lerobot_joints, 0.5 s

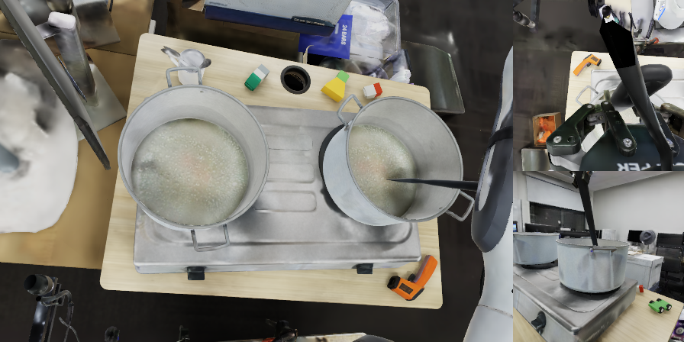R joints -30 14 -2 -64 -16 62 -35, 411 -338 464, -39 -8 -92, 1 100 -9, 33. Camera 306 200 983, 24 -24 -94, -5 -97 23
{"j1.pos": -30.1, "j2.pos": 14.4, "j3.pos": -1.6, "j4.pos": -64.1, "j5.pos": -16.3, "j6.pos": 62.4, "j7.pos": -34.6, "grip.pos": 38}

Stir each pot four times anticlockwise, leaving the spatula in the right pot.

{"j1.pos": -29.3, "j2.pos": 17.7, "j3.pos": -0.3, "j4.pos": -59.4, "j5.pos": -7.4, "j6.pos": 62.5, "j7.pos": -31.7, "grip.pos": 0}
